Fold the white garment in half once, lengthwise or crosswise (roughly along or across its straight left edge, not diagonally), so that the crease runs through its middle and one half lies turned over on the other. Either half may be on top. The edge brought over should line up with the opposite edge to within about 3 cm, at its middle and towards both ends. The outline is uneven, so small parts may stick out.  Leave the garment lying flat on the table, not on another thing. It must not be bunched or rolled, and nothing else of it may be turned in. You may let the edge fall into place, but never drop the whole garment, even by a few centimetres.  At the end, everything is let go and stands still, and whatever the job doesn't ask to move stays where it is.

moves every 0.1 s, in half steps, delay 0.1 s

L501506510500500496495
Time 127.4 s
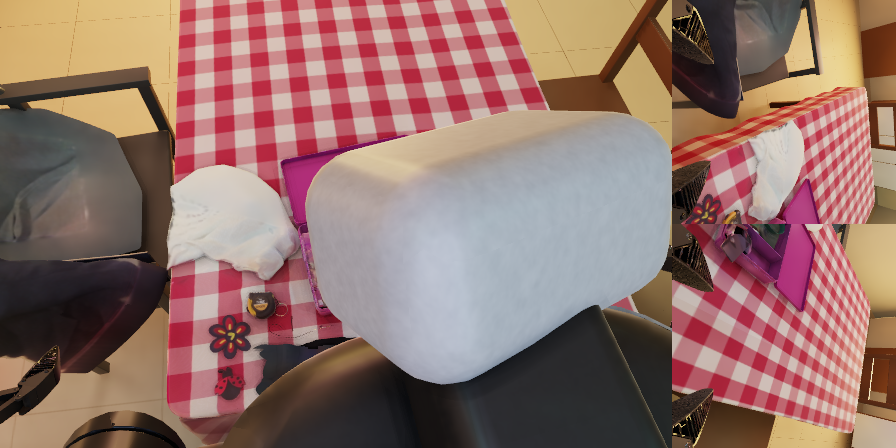C562 R617665342454557569583501555093e605646228 L399664295513557581599500485092e458646196

L505514520498500492495
L505516526499500490500
L505516526499500490500e472494500
L505516524499500490500e472492496
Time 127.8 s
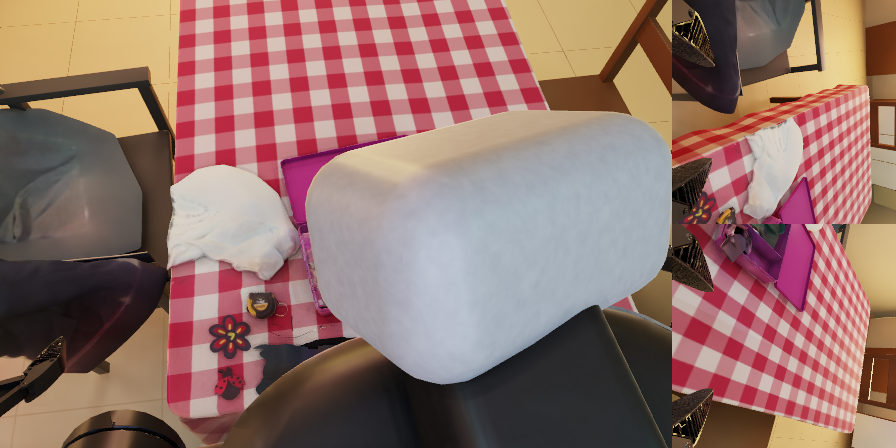C562 R617665342454557569583501555093e605646228 L400666299515556581599494485088e455646198

L507518520497500490500
L505514516498500492500
L505510520500500492494
L505514522501500490494
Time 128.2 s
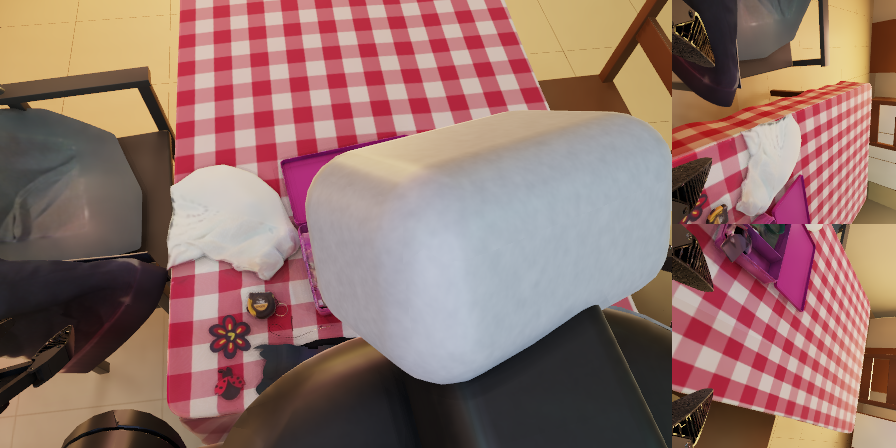C562 R617665342454557569583501555093e605646228 L400669303519556580598488486087e451646199

L505516526499500490495e476496507
L505516526499500490500e474494507
L505518522499500490500
L505518524499500490500
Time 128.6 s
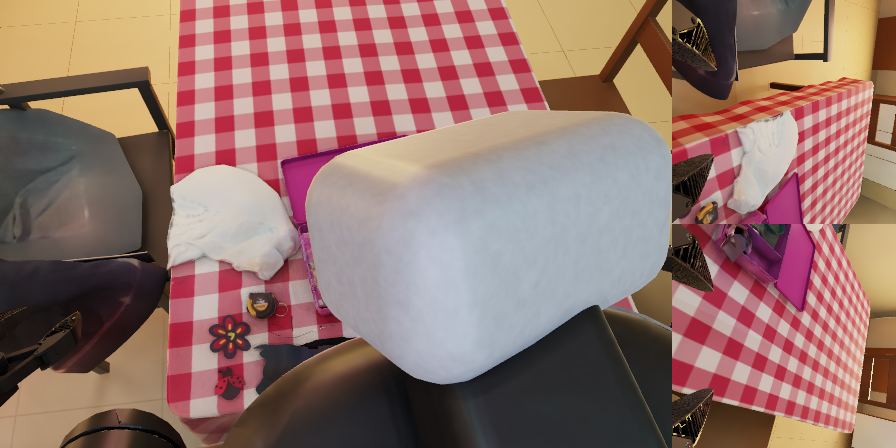C562 R617665342454557569583501555093e605646228 L401672308522555580597481486082e447646201

L507516524499500490500
L507514526499500490494
L505516526499500490494
L505516526499500490495
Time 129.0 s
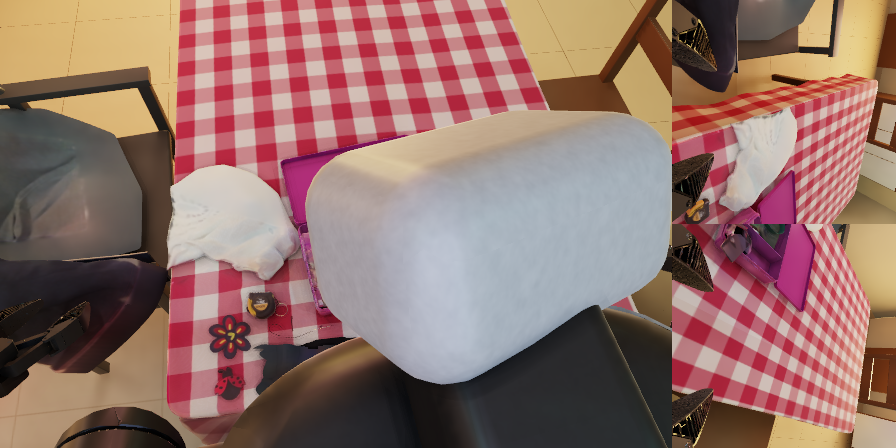C562 R617665342454557569583501555093e605646228 L402675313526555580596474487079e444648205

L505516524499500490500e483500515
L507514526501500490500e483500515
L505516524499500490500
L505518524499500490500
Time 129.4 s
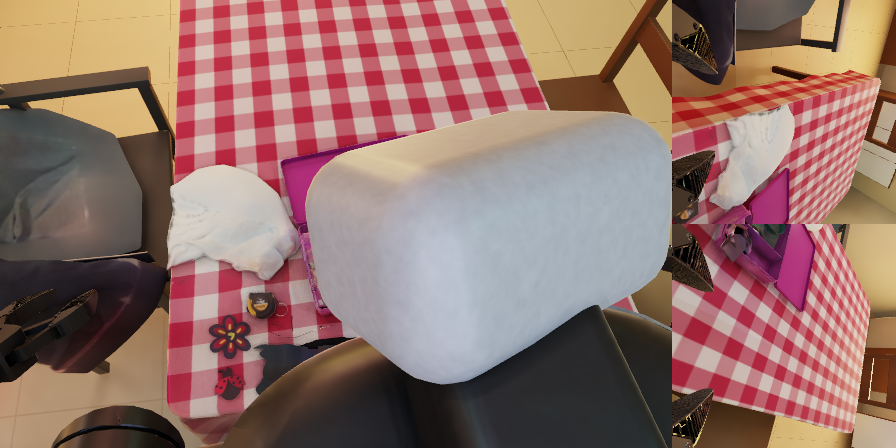C562 R617665342454557569583501555093e605646228 L403679318530553579593467487076e441648209

L505516524499500490494
L507516524499500490494
L505514526499500490495
L505516526499498490500
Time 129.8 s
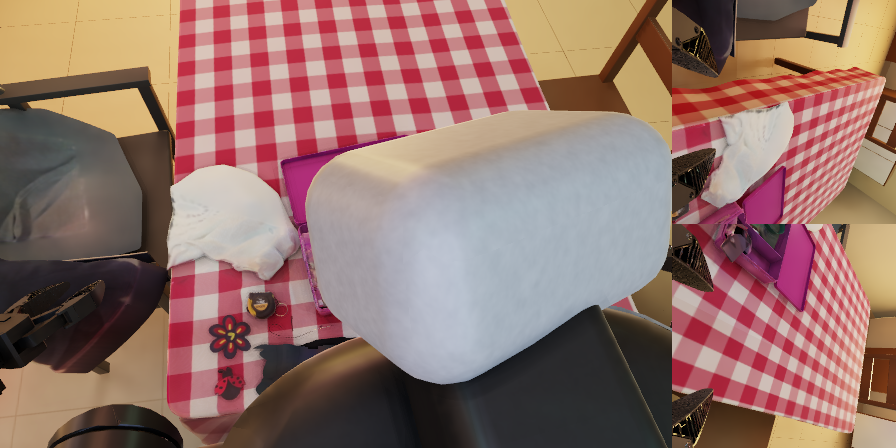C562 R617665342454557569583501555093e605646228 L404682322533551579591460488071e439649214

L505516526499498490500
L507516526499500488500
L505516524499500490500
L505514524499500490494
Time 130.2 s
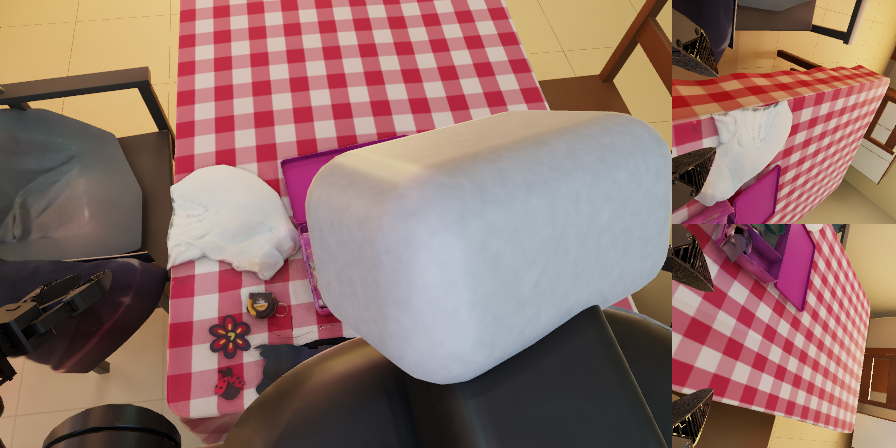C562 R617665342454557569583501555093e605646228 L405685327536550579588453489070e437651219

L507514524499500490494
L505514526499500490495
L507516526499500490500
L505516526499500490500
